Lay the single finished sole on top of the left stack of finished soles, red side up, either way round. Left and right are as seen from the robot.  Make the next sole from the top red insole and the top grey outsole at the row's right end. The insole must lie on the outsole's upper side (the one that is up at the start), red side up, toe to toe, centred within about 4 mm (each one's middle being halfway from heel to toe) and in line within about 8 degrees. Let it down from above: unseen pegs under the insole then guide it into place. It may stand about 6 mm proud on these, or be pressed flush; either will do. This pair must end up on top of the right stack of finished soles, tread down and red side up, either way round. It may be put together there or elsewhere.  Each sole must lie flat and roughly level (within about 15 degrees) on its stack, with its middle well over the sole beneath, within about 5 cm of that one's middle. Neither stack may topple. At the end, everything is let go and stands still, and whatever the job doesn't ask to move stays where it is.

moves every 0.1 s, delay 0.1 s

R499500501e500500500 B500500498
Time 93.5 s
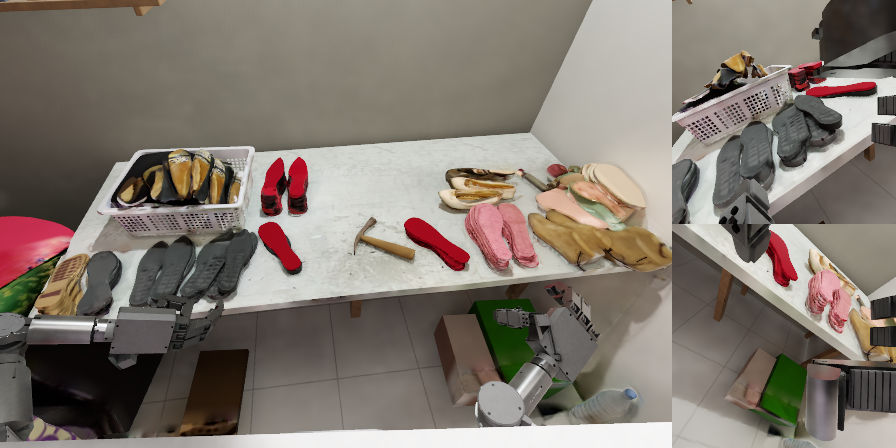C546 R609672341480570569402491481124e605634238 L401674346465547581593509535129e388629257 E500545

R500498504500499499500e501500501 L498501498
R497500508499497499500e502500501 L498502498
R494501511498495499500e503500502 L499501498
R491501514497493499500e504500503
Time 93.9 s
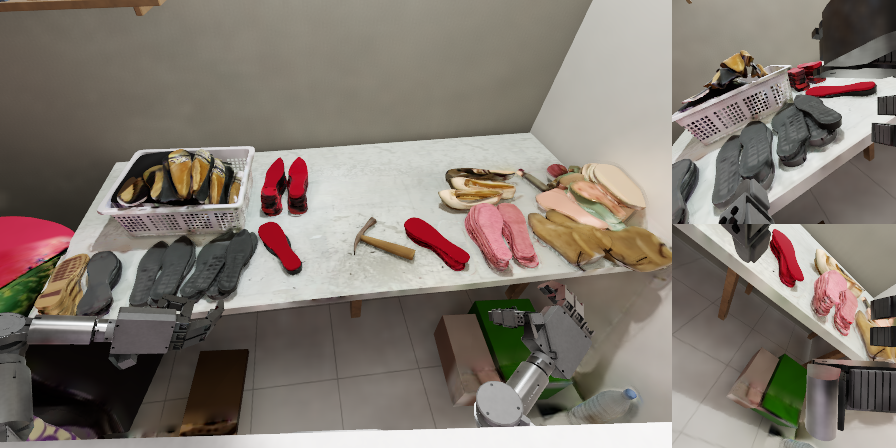C546 R607673343478572566403491477124e605634239 L401674346465548581593509535129e388629257 E500545

R488502517496491499500e504500504
R485503519496490498500e503500505
R481503520495489497500e503500506
R478503521494487497500e503499506
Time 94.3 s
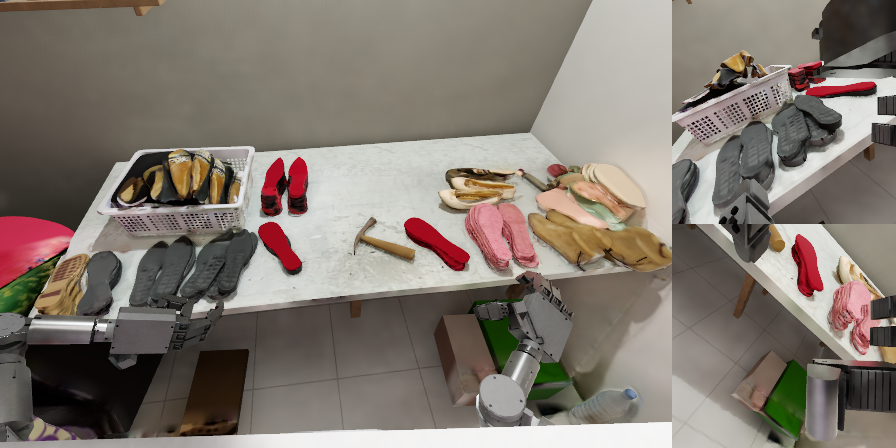C546 R599675349471577557407491464124e606634240 L401674346465548581593509535129e388629257 E500545

R476503521494485497500e504499506
R473503521495484496500e505499507
R471503519495483495500e504499508
R469502518495482494500e504499508
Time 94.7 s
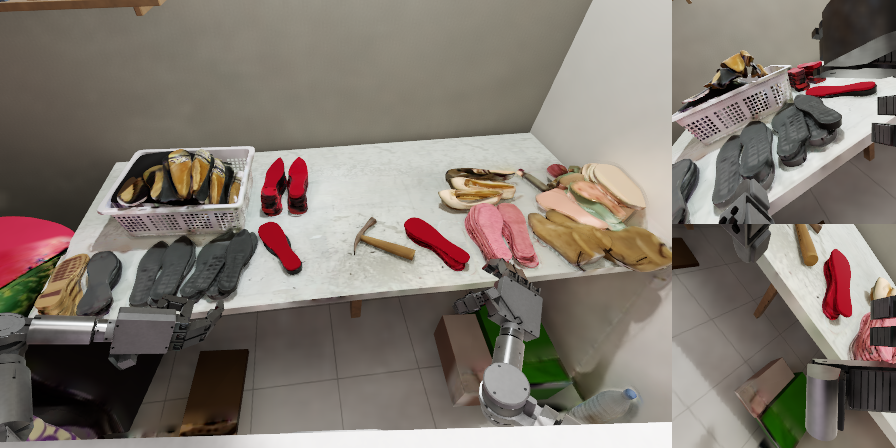C546 R586678357464584541417492444124e607634243 L401674346465548581593509535129e388629256 E500545

R467501517495481493500e505499509
R466500514496480493500e505499509
R464498511497478493500e505498508
R464497508497478492500e505498509
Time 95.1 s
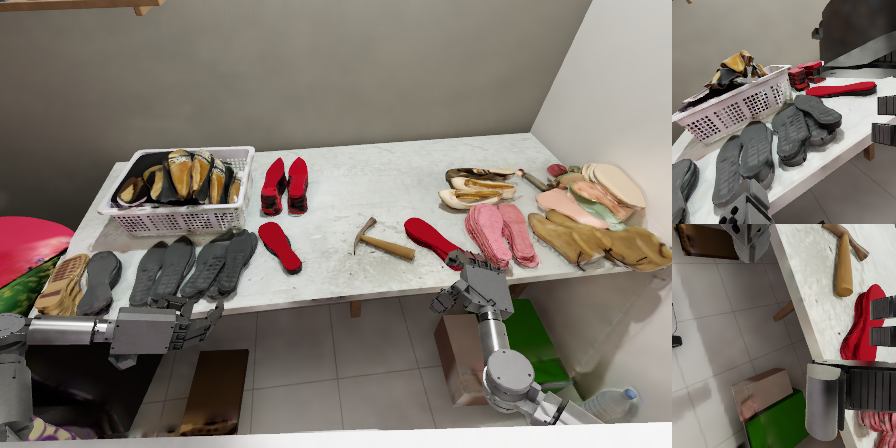C546 R568680363464591520441495419124e609633247 L401674346465548581593509535129e388629256 E500545

R464496506498477491500e505498510
R464495503500477491500e505498510
R465494499501476491500e505498510
R466493496501475491500e506497510
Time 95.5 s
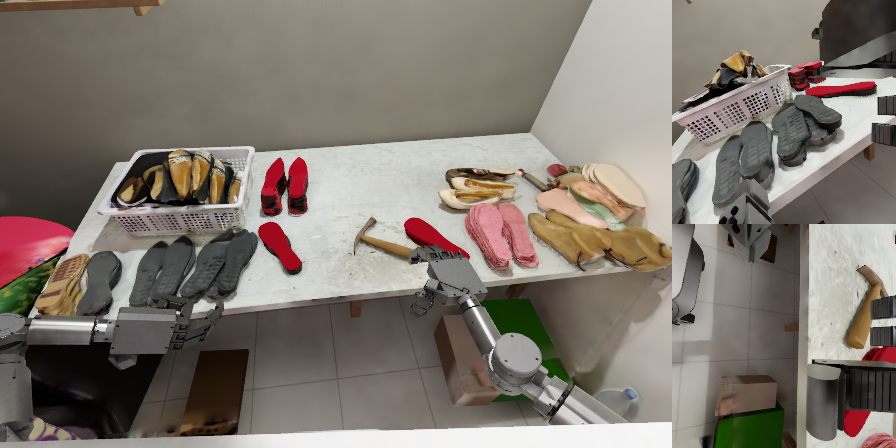C546 R553680362470595508468498405124e610633251 L401674346465548581593509535129e388629256 E500545

R468492493503476491500e506497510
R470491490504476491500e505497510
R473491487505475490500e505497510
R474488484506475492500e505497510
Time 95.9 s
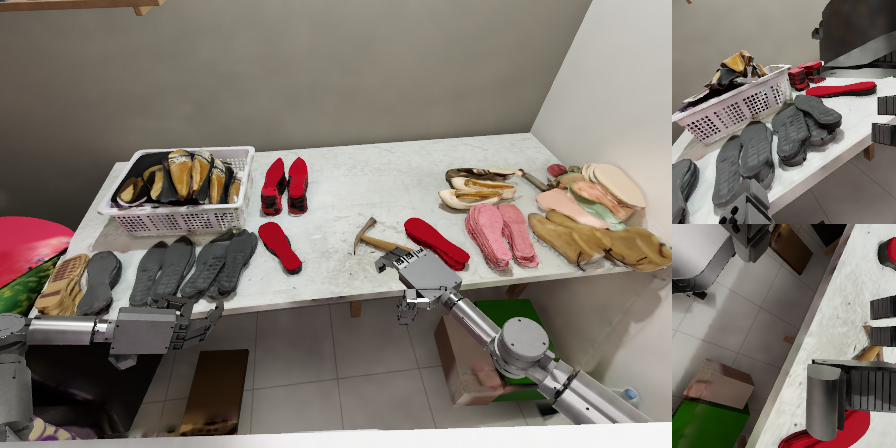C546 R537677356484599504511505401124e612631255 L401674346465548581593509535129e388629256 E500545

R478489482506476493500e505497509
R480489480507476492500e507496511
R484489480508477492500e506496510
R487489479509477493500e505496509
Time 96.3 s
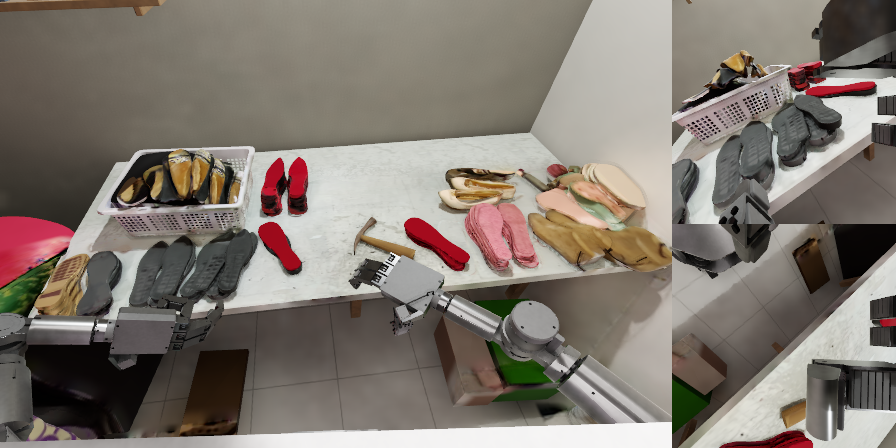C546 R529673348491599508543511410124e613630258 L401674346465548581593509535129e388629256 E500545

R490489478509478495500e505496509
R492489478509479496500e505496508
R494489478509479496500e504496508
R497490479509481496500e504497507
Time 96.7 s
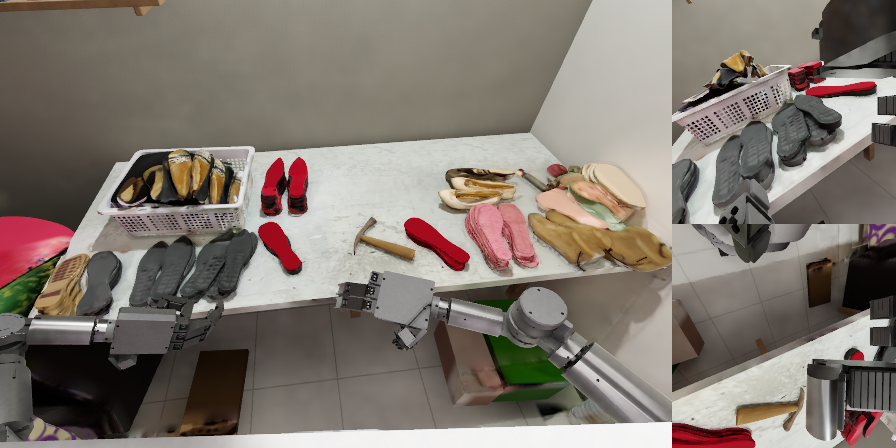C546 R523668336493598521574519435124e615629262 L401674346465548581593509535129e388629256 E500545

R500491479508482496500e504497506
R501491481508483497500e504497507
R502492483508484498500e504497506
R504493484507486498500e503497505
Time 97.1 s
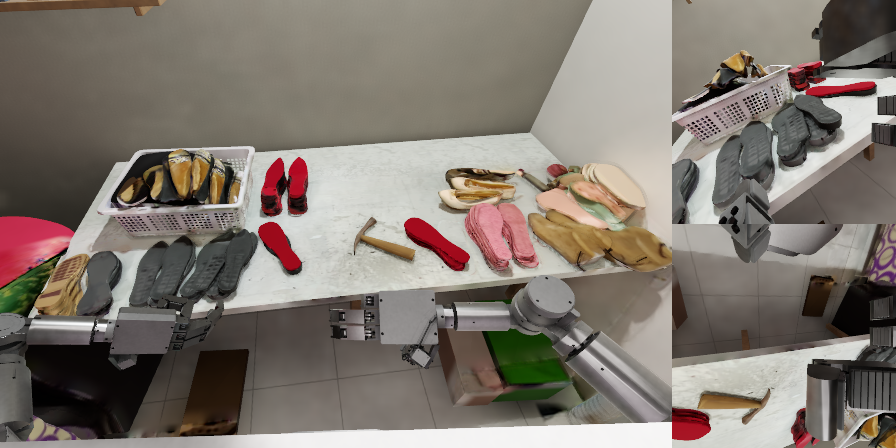C546 R523665326489595530589523460124e616628265 L401674346465548581593509535129e388629256 E500545

R505493486506488499500e503498504
R505494488506490499500e503498504
R504496491505492499500e503498504
R504496494504493499500e502498504
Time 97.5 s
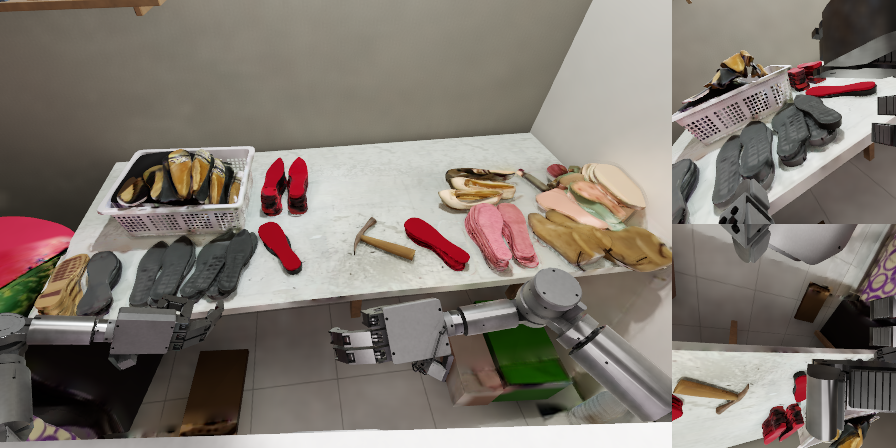C546 R524663321485592535594525475124e617627266 L401674346465548581593509535129e388629256 E500545

R504497496502495499500e501498503
R504498499e501499501
R503499501e502500500
R502499503
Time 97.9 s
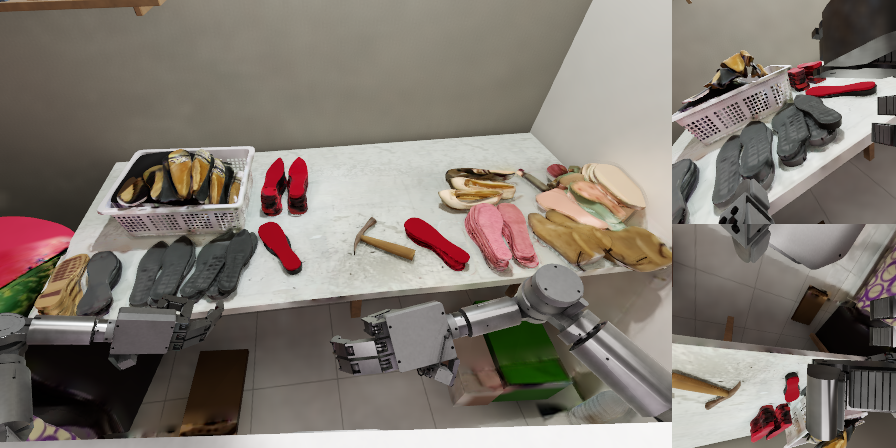C546 R525662318483592536595524482124e617626267 L401674346465548581593509535129e388629256 E500545

R502500503
R502499503
R502499503
R502500502
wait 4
R500503500e500503500 Le500503500
R500506500e500506500 Le500506500
R500507500e501509501 Le500509500
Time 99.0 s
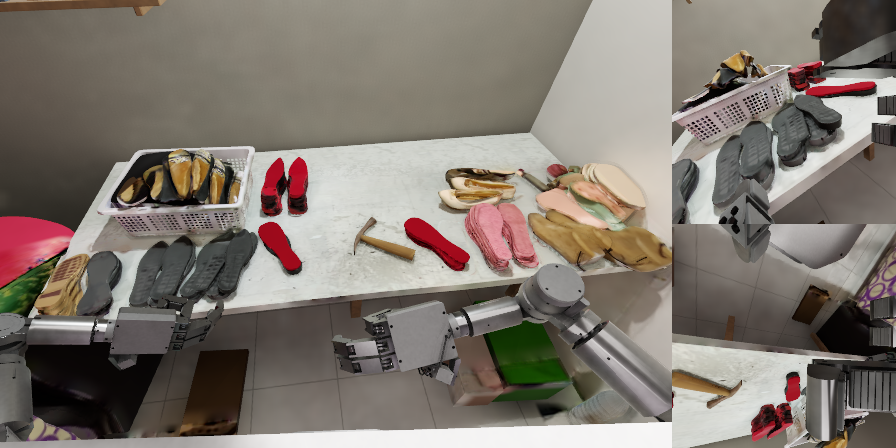C546 R525663319484592537595524482124e617627267 L401674346465548581593509535129e388630256 E500545

R500508500e500509500 Le500509501
R500508500e500509500 Le500509501
R500508500e500509500 Le500509501
R500507500e501509501 L500498500e500509501
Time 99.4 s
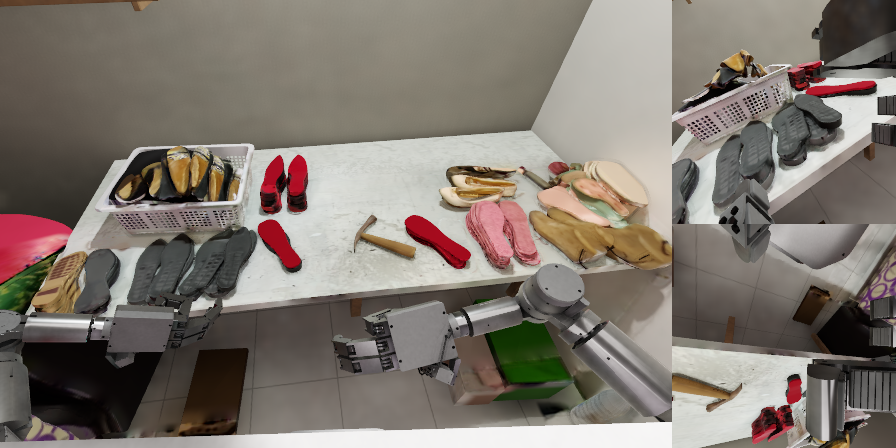C547 R524663319483592537595524483124e617627268 L399672344464548580593509536129e388630255 E500545

R500508500e501509501 Le500509501
R500508500e500509500 L500497500e500509501
R500509500e500509500 L500498500e500509501
R500507500e501509501 L500497500e500509501
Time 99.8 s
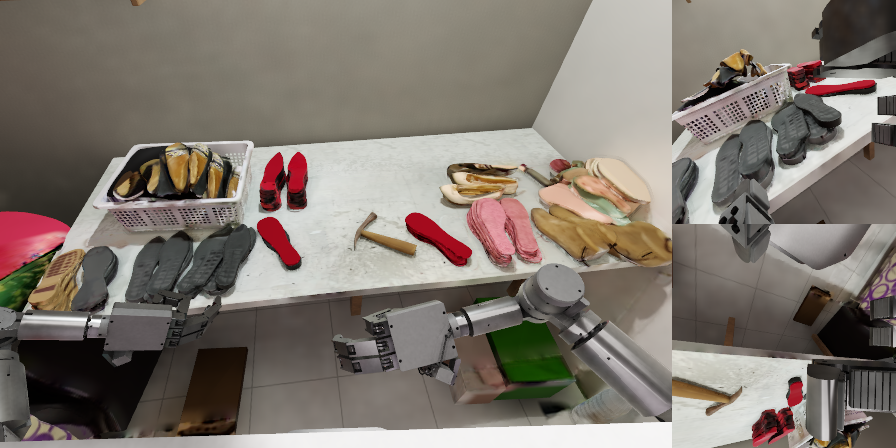C546 R525663320484592537595524481124e617627268 L400669347465548581593509535129e388630258 E500545

R500508500e500509500 Le500509502
R500508500e501509500 L500497500e500509502
R501509500e500509500 Le500509501
R500507500e500509500 L500497500e500509502
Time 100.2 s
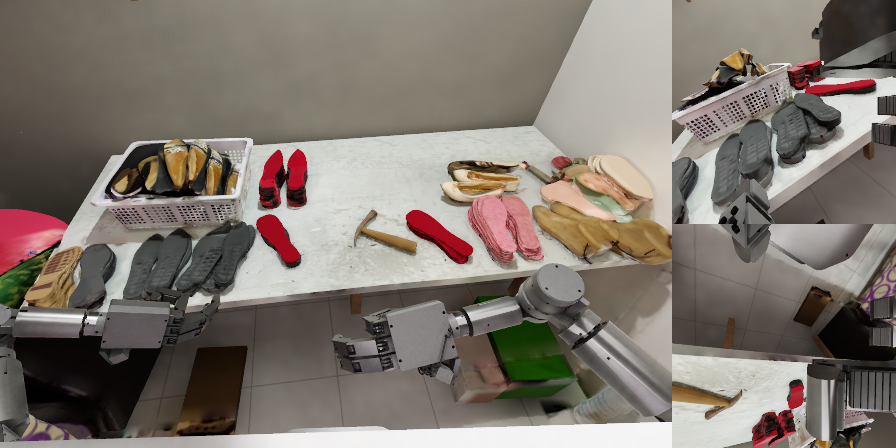C547 R530662316484592537595524482124e623626265 L405666342464548580593509536129e394629253 E500545

R500508500e500509501 Le500509502
R500508500e501509501 L500496500e500509502
R500509500e500509501 L500498500e500509502
R500507500e500509501 L500497500e499509502
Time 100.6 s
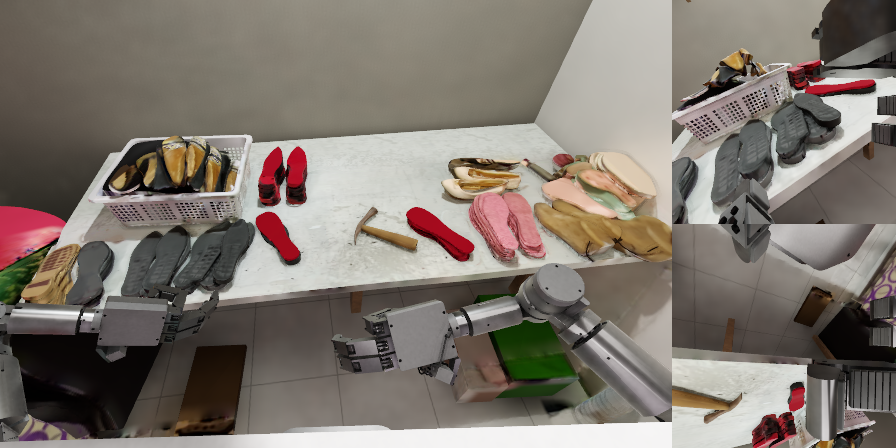C546 R526662319484592537595524482124e619626267 L402663345465548580593509536129e389629257 E500545

R500508500e500509501 L500498500e500508502
R500507500e501509501 L500496499e500508503
R500508501e500509501 L500498500e500508502
R500506500e500507501 L500497500e499507502
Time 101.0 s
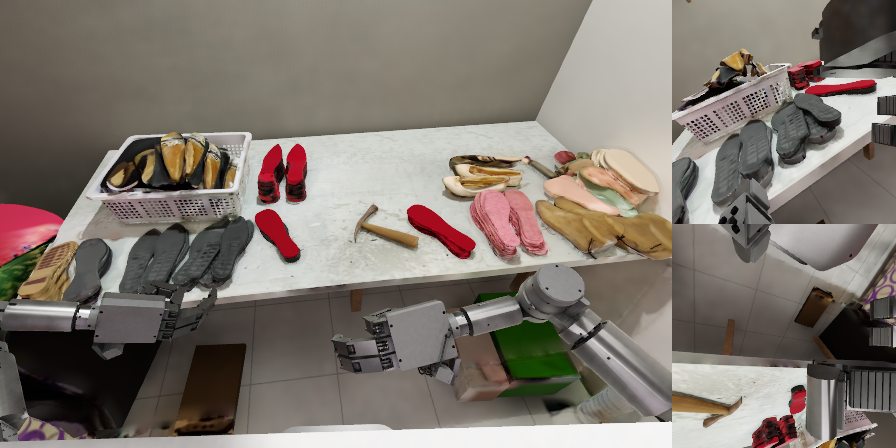C547 R525663318484592537595524481124e617626265 L400661346465548581593509535129e387629258 E500545

R500505500e500505500 L500498500e500505501
R500502500e500503500 L500497500e500503502
R500502500e500504500 L500497500e500504502
R500503500e501505500 L500498500e500505502
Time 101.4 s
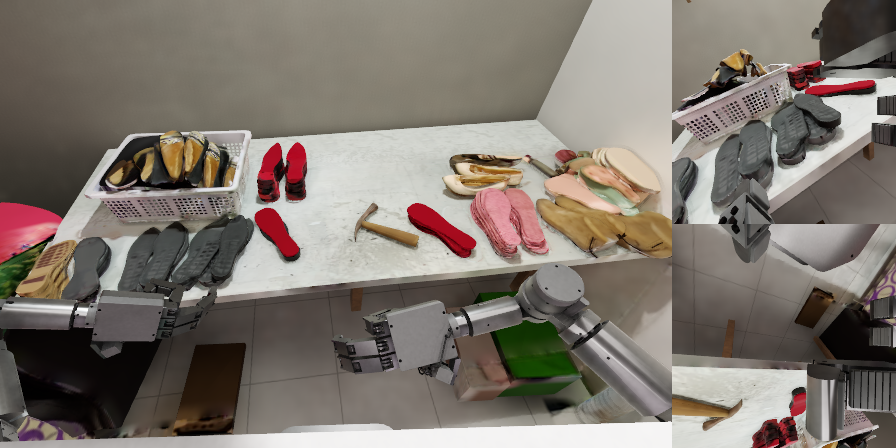C546 R521659314484592537595524482124e614623263 L397655341465548580593509536129e385625253 E500545

R500503500e501506501 Le500506502
R500503500e500505500 Le500504501
R500503500e500503500 Le500503501
R500503500e501504501 Le500504501
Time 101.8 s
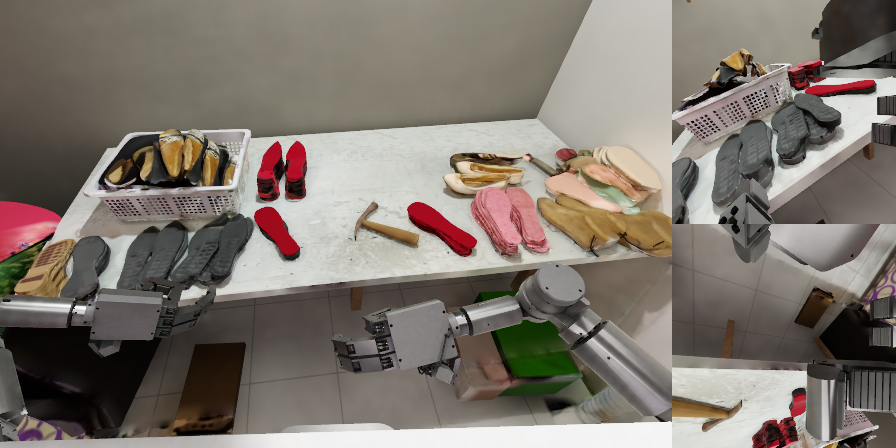C546 R524661319484591537595524481124e616625266 L399656346465548581593509535129e387628259 E500545

R500502500e501505501 Le499505501
R500503500e501506501 Le499506501
R500503500e500505500 Le500504501
R501503500e500503500 Le500503501
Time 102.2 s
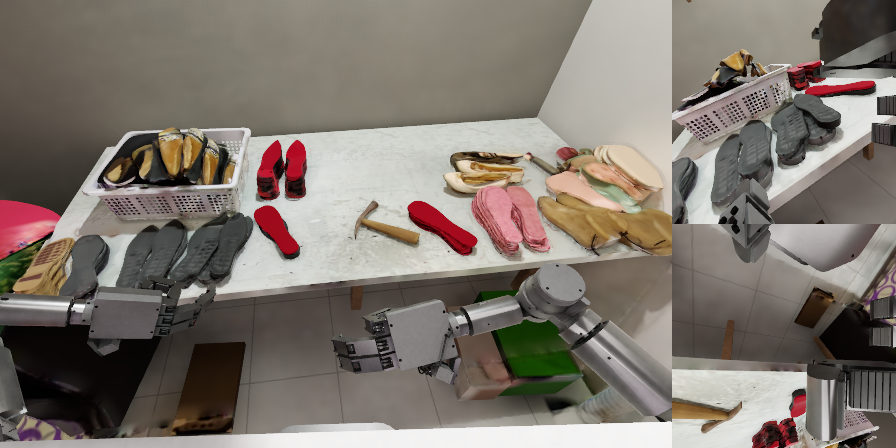C546 R524661319484591537595524481124e616625266 L400655346465548580593509535129e387627259 E500545

R500503500e500504501 Le500504501
R500503500e500505501 Le500505502
R500502500e501505501 Le500505502
R500503500e500504501 Le500504501
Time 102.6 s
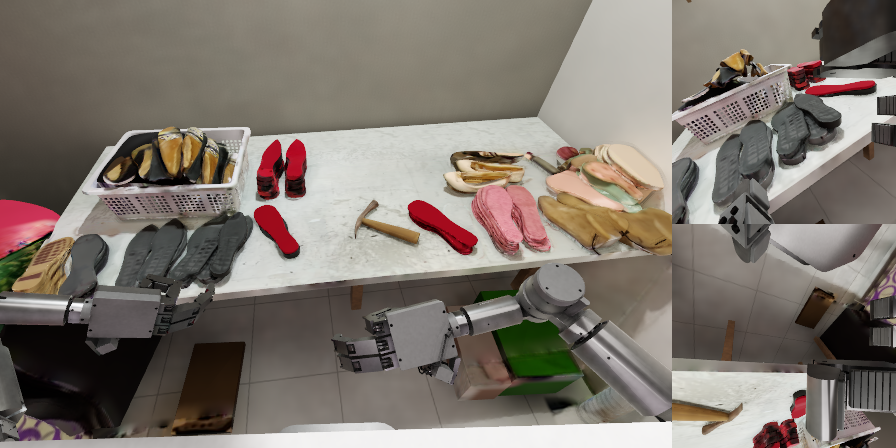C546 R524661319484591537595524481124e616625267 L399654346465548580593509535129e387627259 E500545

Re500502501 Le500502500
Re500502501 Le500502501
Re500502501 Le500502501
Re500502501 Le500502500
Re500502501 Le500502500
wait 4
B505498504
B510497510
B514495514
B518494515
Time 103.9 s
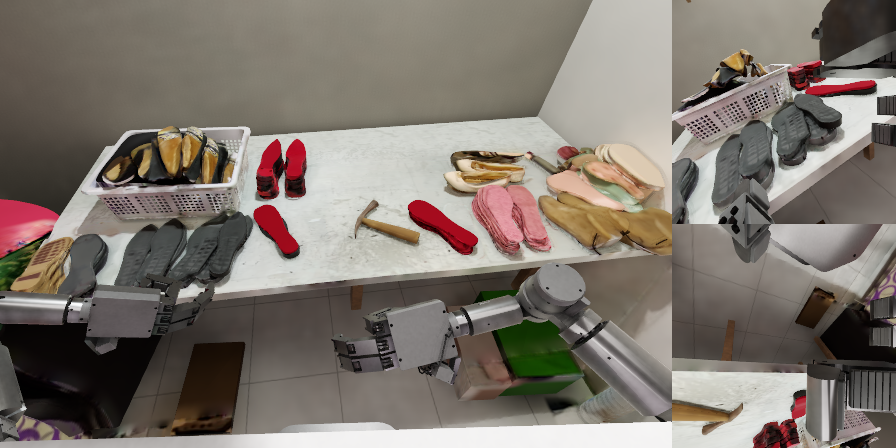C546 R523660316484591537595524481124e615624264 L398652342465548581593509535129e385626256 E500545

B519493518
B519493519
B519493519
B519493519
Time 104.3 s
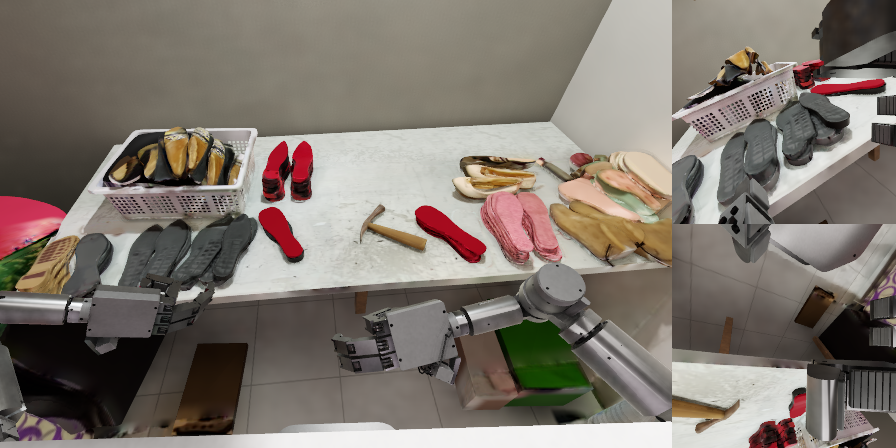C546 R525657320484591537595524482124e617622269 L400650346464548580593509536129e388624260 E500545

B519493520
B519493520
B518493520
B518493519
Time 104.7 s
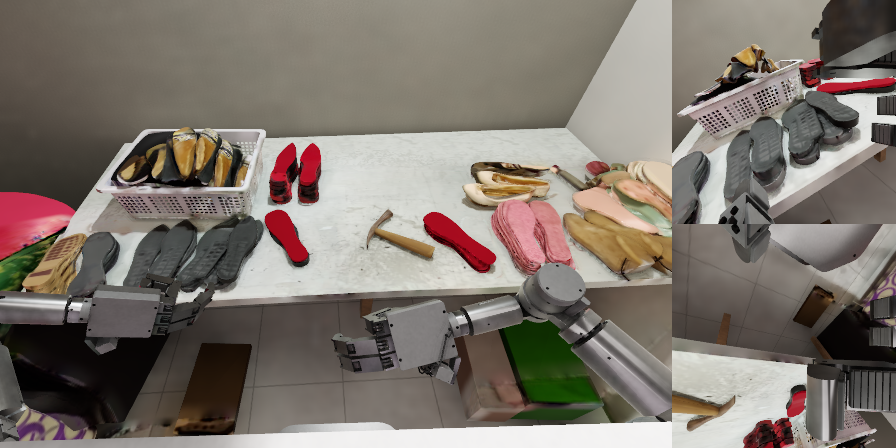C546 R522662318484591537595524480124e614627265 L398655346466548581594509534129e384629260 E500545

B518493519
B519493519
B519493520
B519493520
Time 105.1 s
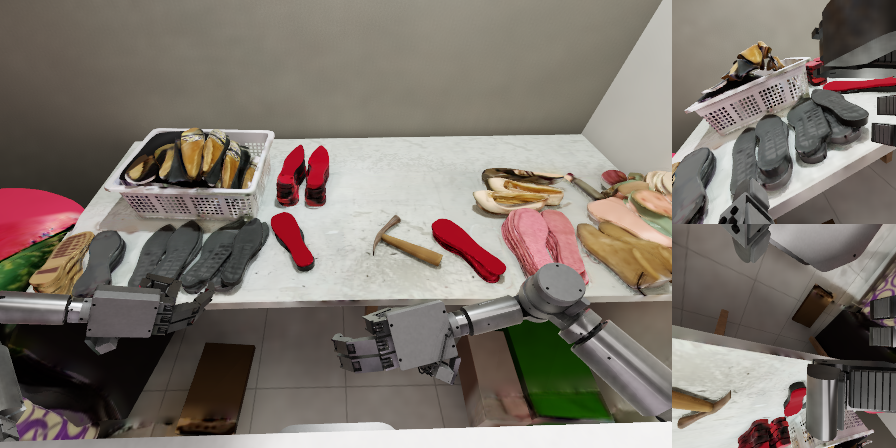C546 R524661322484591537595524482124e617625270 L399654348464548580593509536129e387627262 E500545

B519493520
B519493520
B519493519
B519493519
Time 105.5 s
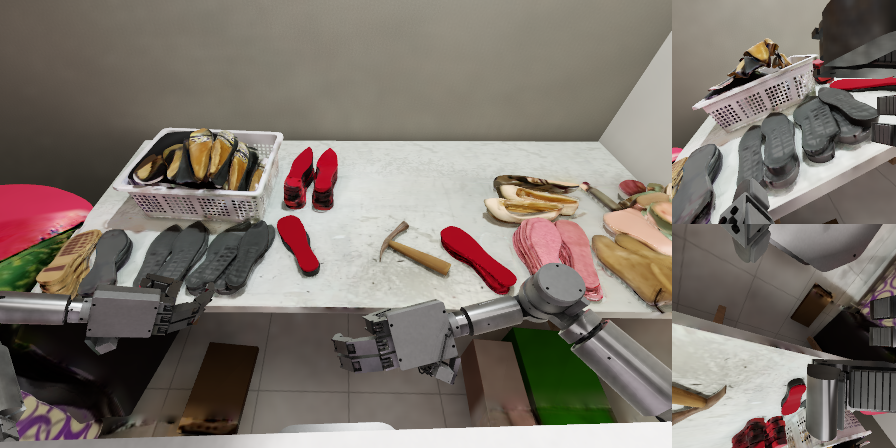C546 R529662317484591537595524481124e621627265 L404655344465548581593509535129e391629258 E500545

B519493519
B518493520
B518493520
B518493520
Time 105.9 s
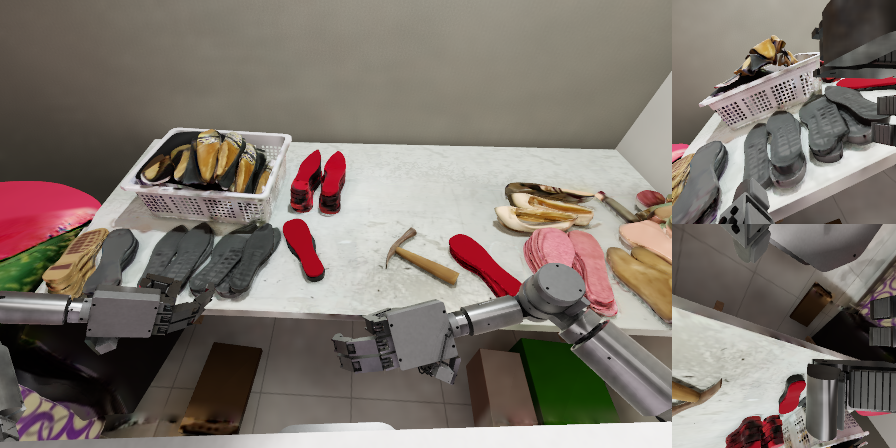C546 R523661321484591537595524482124e615625270 L398654347464548580593509536129e386627261 E500545

B518493520
B519493519
B519493519
B519493519
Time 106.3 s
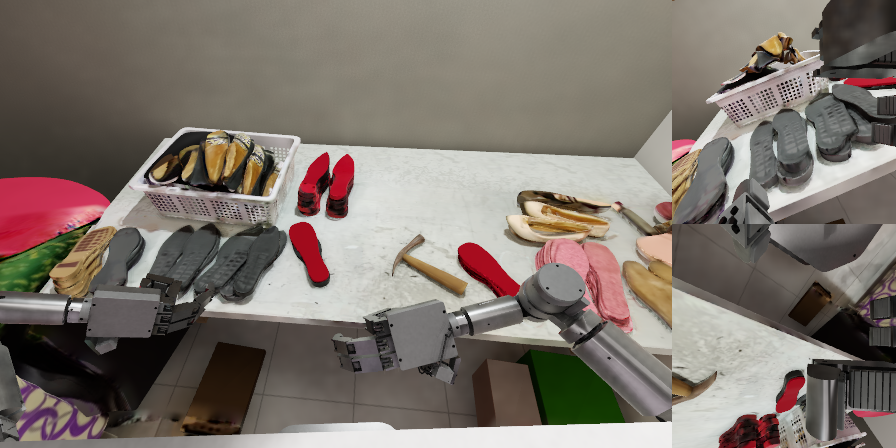C547 R524662319484591537595524482124e616627267 L399655346465548580593509536129e387629259 E500545

B519493520
B519493520
B519493520
B518493520
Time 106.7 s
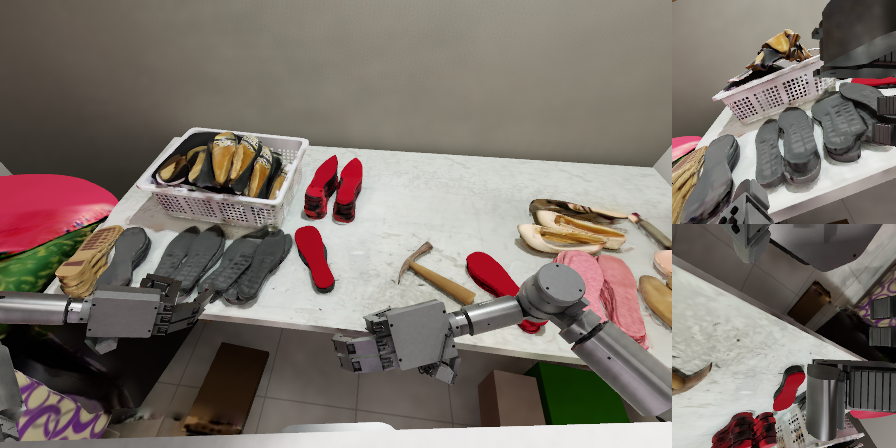C546 R526660322484591537595524482124e618624270 L401653348464548580593509536129e388626262 E500545

B518493519
B518493519
B518493519
B519492520
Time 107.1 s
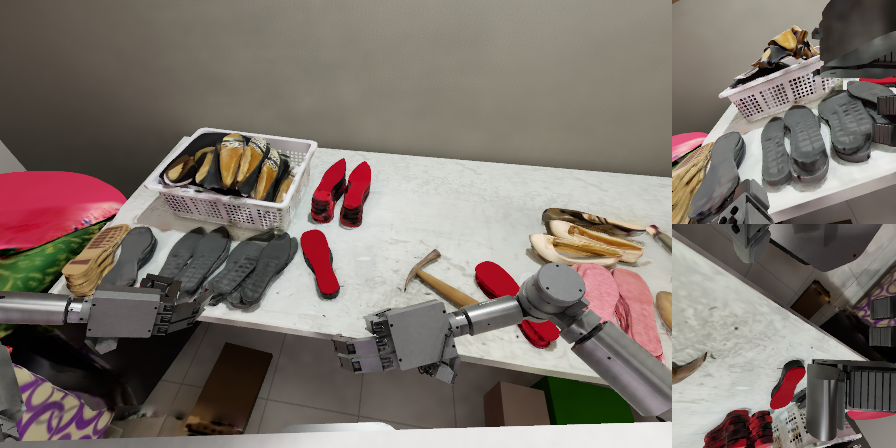C546 R528659317484591537595524482124e620624265 L403652343465548580593509535129e390625257 E500545

B519492520
B519492520
B519493520
B518493520
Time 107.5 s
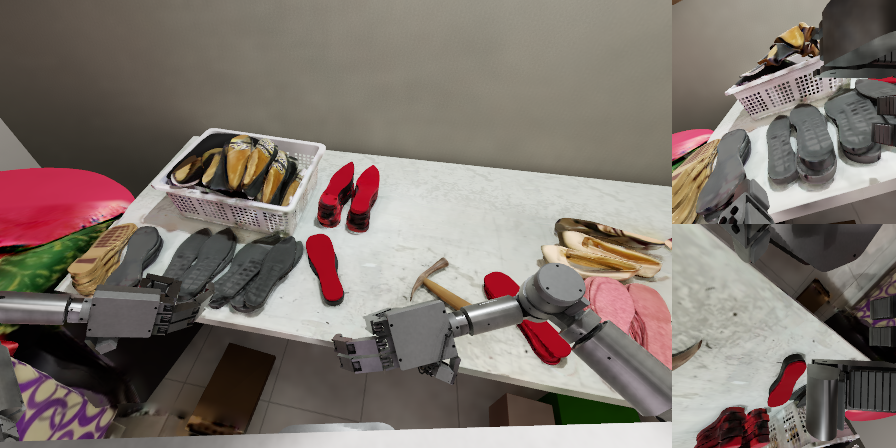C546 R525660321483591537596524483124e618624270 L400653345463548580592509537129e389626259 E500545

B518493519
B518493519
B518493519
B519493520
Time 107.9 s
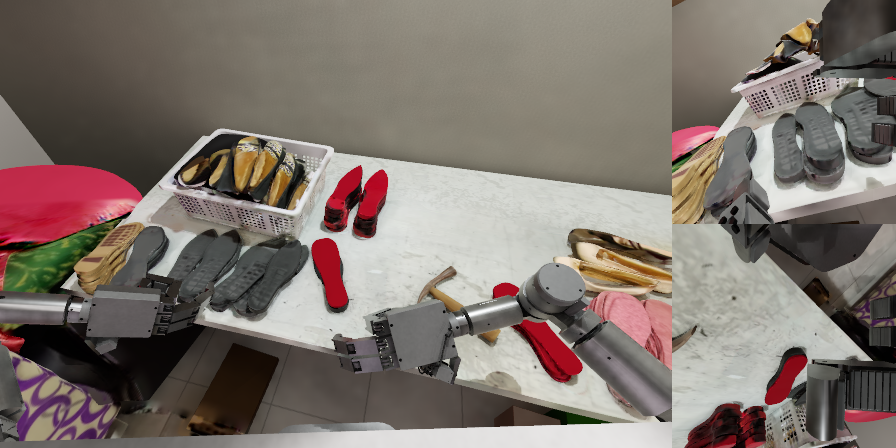C546 R521661319484591537595524481124e613626266 L396654346465548581593509535129e383628260 E500545

B519493520
B519493520
B519493519
B519494519
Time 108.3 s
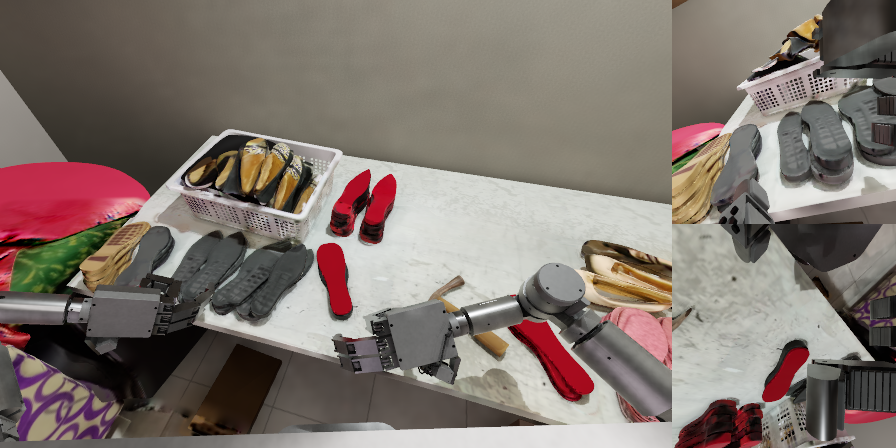C546 R524660321483591537596524483124e617624270 L399653346463548580592509537129e388626259 E500545

B519494519
B519494520
B519494520
B519495520
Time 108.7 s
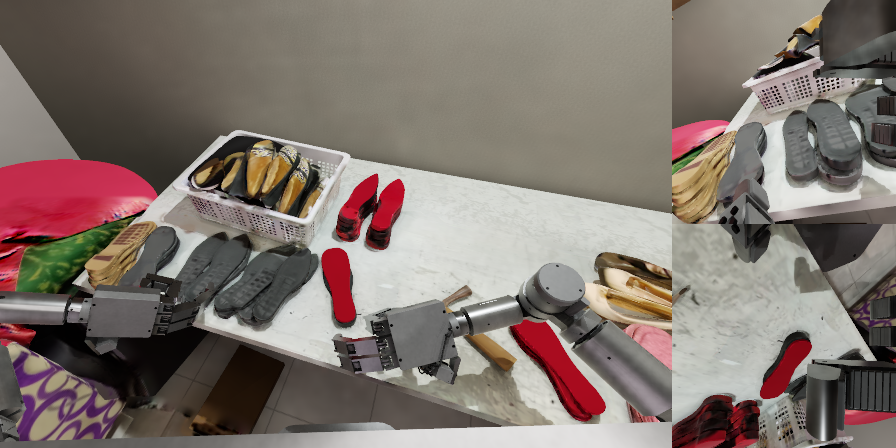C547 R526664318484591537595524482124e618628266 L401657344465548580593509536129e389630258 E500545

B519495520
B519495520
B519495519
B519494519
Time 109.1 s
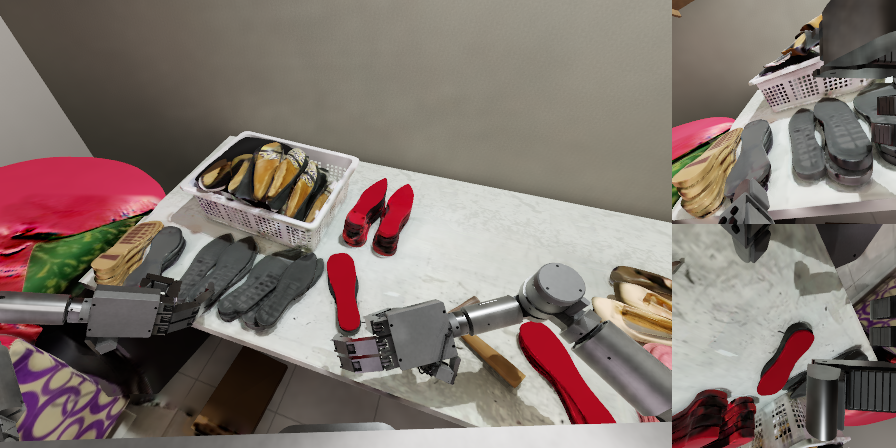C547 R526662318484591537595524481124e618626266 L402654345465548581593509535129e389628259 E500545

B519494519
B519494519
B519495520
B519495520
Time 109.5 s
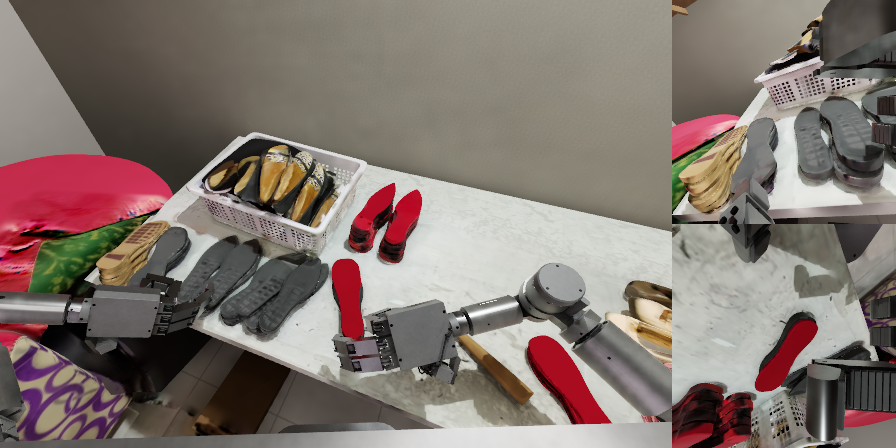C546 R524661320484591537595524482124e617625268 L399653346464548580593509536129e387627259 E500545

B519495520
B519495520
B519494519
B520494519
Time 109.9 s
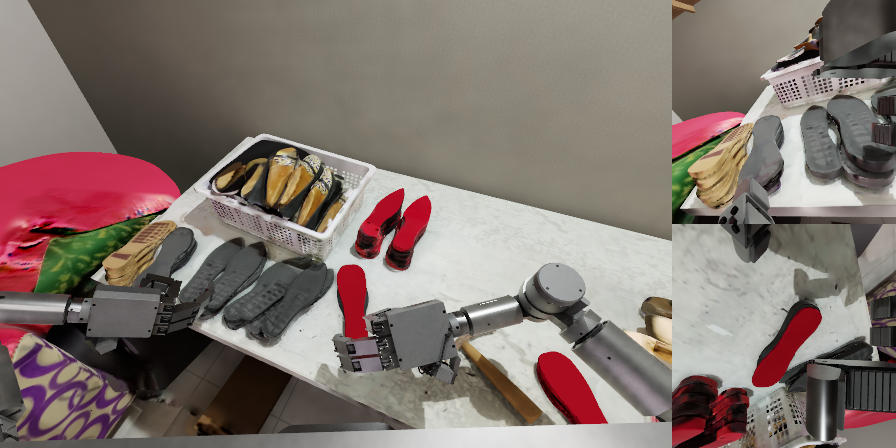C547 R524665316484591537595524482124e617630264 L400658342464548580593509536129e387632256 E500545

B520494520
B520494520
B519495520
B519495519
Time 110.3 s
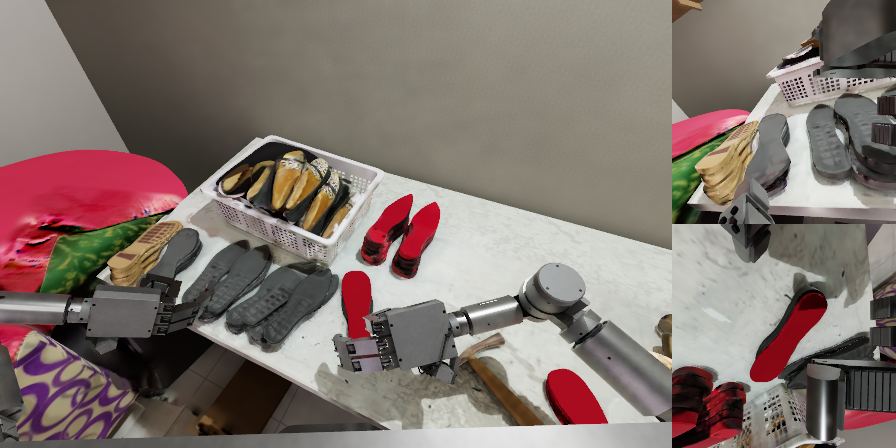C546 R522660320484591537595524482124e615625269 L397653345464548580593509536129e385627259 E500545

B519495519
B519494519
B519494520
B519494520
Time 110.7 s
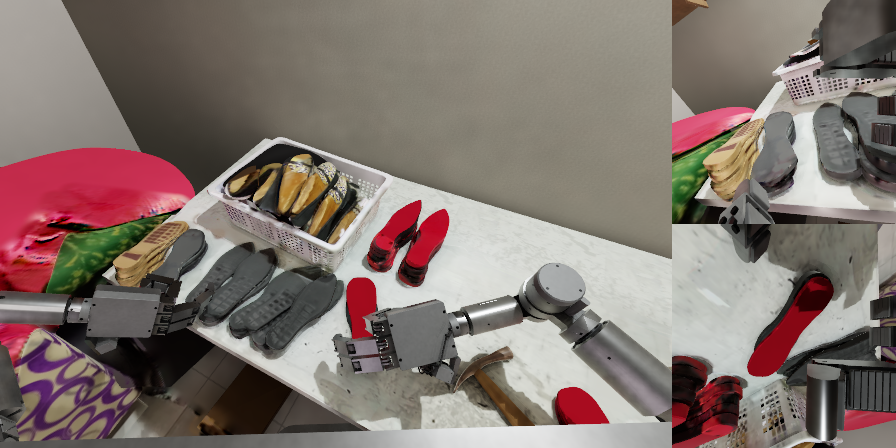C546 R525660321484591537595524482124e617624269 L400652347464548580593509536129e388626260 E500545

B519494520
B520494520
B520494519
B520495519
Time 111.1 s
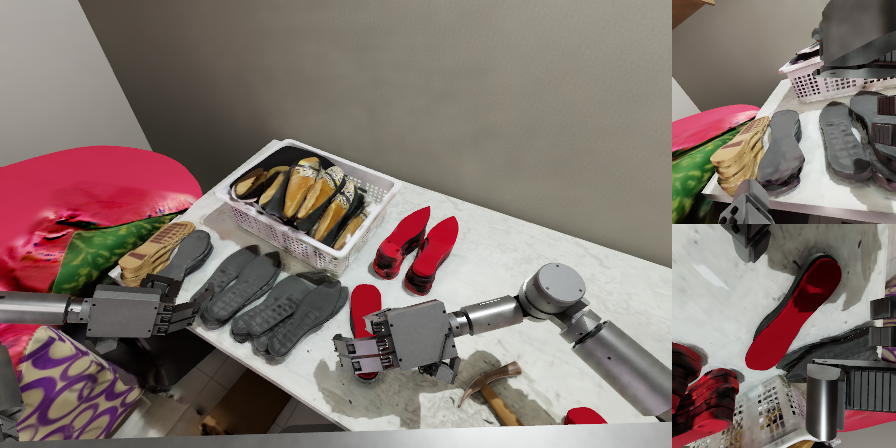C546 R523664319484591537595524481124e615628266 L398657346465548581593509535129e385630260 E500545

B519495519
B519495520
B519494520
B519494520
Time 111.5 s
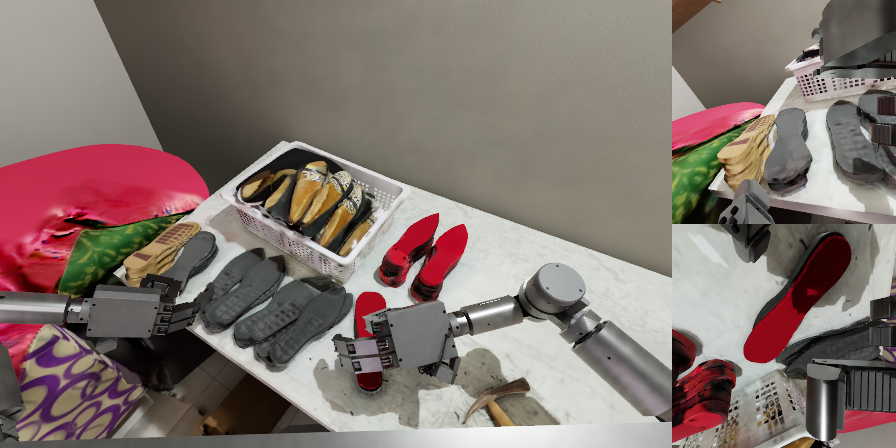C547 R524661318484591537595524482124e617625266 L400654344464548580593509536129e387627258 E500545

B519494520
B519494519
B519494519
B519494520
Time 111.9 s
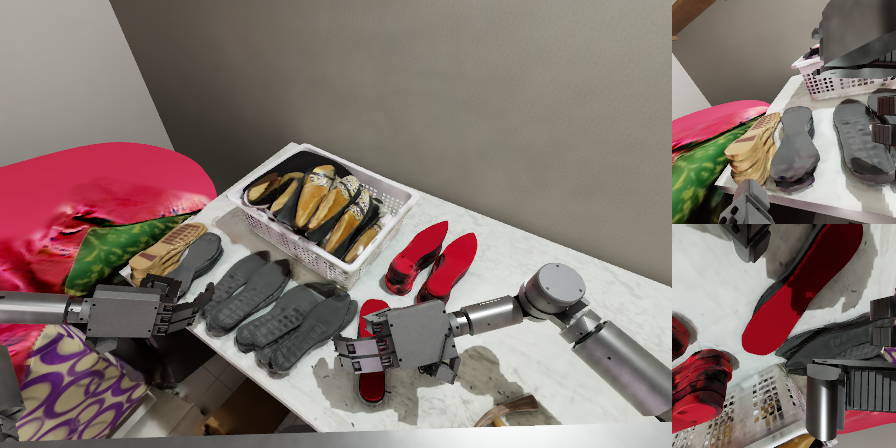C546 R525662319484591537595524482124e617626267 L400655344464548580593509536129e388628258 E500545

B520494520
B520494520
B520495519
B520495519
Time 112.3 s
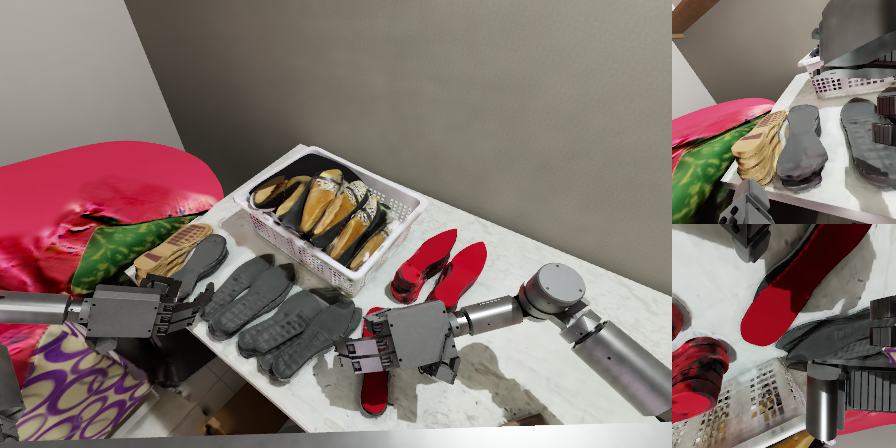C546 R525661320484591537595524481124e617626268 L400654347465548581593509535129e387628261 E500545

B519495519
B514496515
B509497510
B505498506
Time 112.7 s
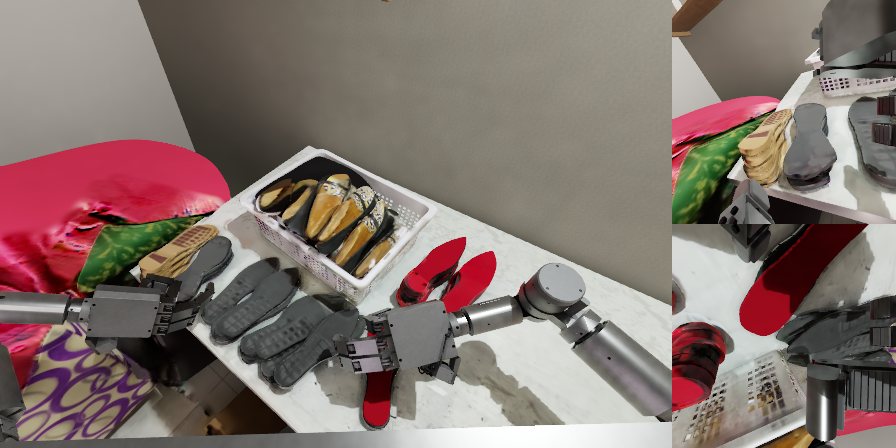C546 R524661320484591537595524482124e617626268 L400654347465548580593509536129e387628260 E500545

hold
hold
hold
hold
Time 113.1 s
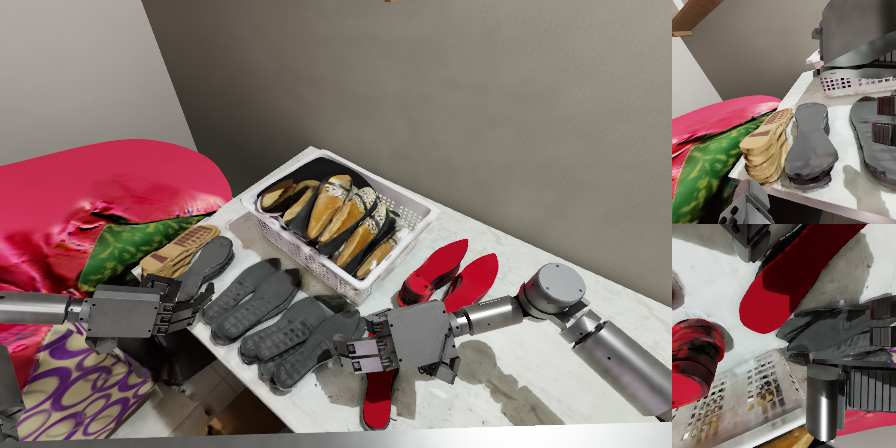C546 R524661318484591537595524481124e616626264 L400654345465548581593509535129e386628259 E500545

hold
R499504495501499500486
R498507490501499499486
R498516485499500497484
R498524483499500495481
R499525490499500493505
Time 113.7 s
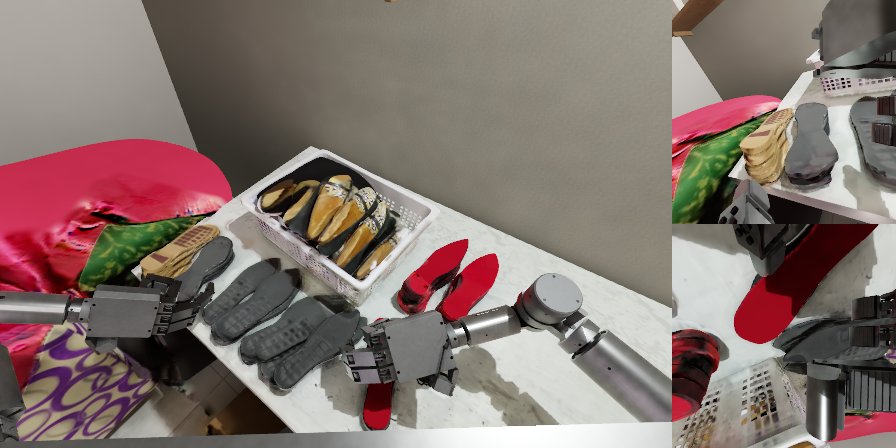C546 R523668312487592537596520482085e616627262 L400654345465548581593509535129e386628259 E500545

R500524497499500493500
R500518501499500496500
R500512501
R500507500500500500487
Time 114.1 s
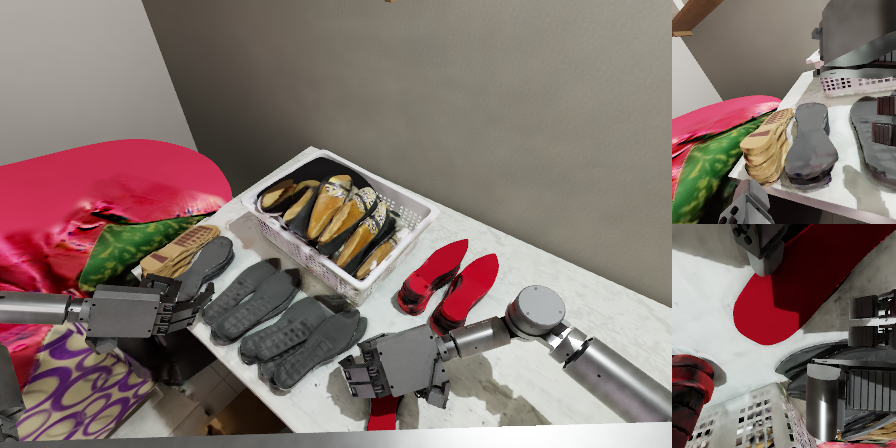C546 R523675310493594534597514481087e615628261 L400654345465548581593509535129e386628259 E500545

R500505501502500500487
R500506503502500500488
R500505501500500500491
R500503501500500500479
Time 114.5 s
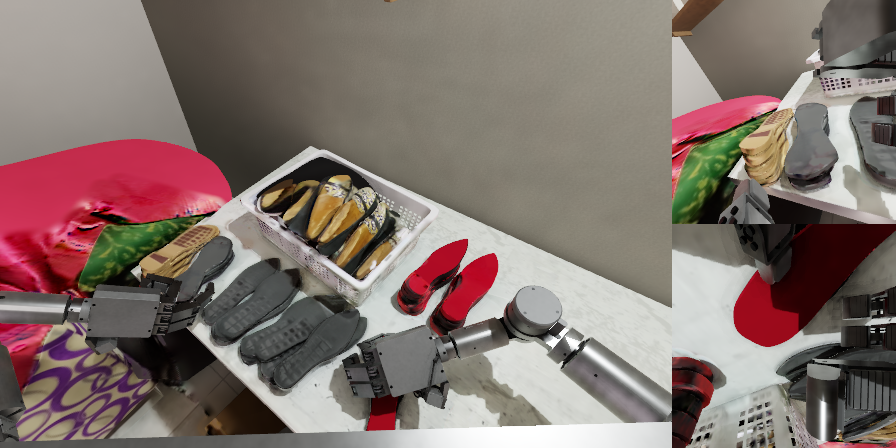C546 R523676311493593536597515481062e614628261 L400654345465548581593509535129e386628259 E500545

R501504502500500500485 B501500506
B501500505
hold
hold
